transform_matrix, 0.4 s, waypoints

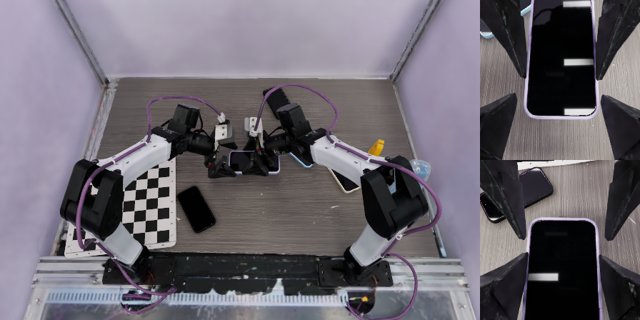R 293 0 142, 0 90 -43, 100 -1 -2, 75. L 296 35 141, 0 -90 -43, -100 0 1, 90. Camera -175 -8 956, 50 3 -87, 1 -100 -2
right matrix: 0.018 1.000 0.002 0.293 0.431 -0.009 0.902 0.000 0.902 -0.016 -0.431 0.142; gripper: 0.075
left matrix: 0.014 -1.000 -0.005 0.296 -0.434 -0.002 -0.901 0.035 0.901 0.015 -0.434 0.141; gripper: 0.090

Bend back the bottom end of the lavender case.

right matrix: 0.018 1.000 0.001 0.293 0.430 -0.008 0.903 0.000 0.902 -0.016 -0.431 0.143; gripper: 0.035
left matrix: 0.021 -1.000 -0.011 0.293 -0.431 0.001 -0.902 0.030 0.902 0.024 -0.431 0.137
